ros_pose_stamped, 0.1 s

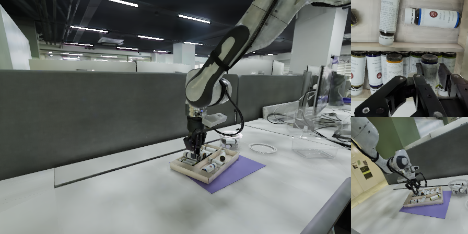R 654 63 53, -2 0 -100, -24 97 0, 22. Camera 149 525 361, 80 -57 -21, -58 -81 -1
pose: {position: {x: 0.6544, y: 0.0630, z: 0.0534}, orientation: {x: 0.120, y: -0.993, z: -0.001, w: 0.009}}
gripper: {position: 0.0223}

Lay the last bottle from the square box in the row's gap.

pose: {position: {x: 0.6552, y: 0.0630, z: 0.0505}, orientation: {x: 0.119, y: -0.993, z: -0.001, w: 0.002}}
gripper: {position: 0.0001}
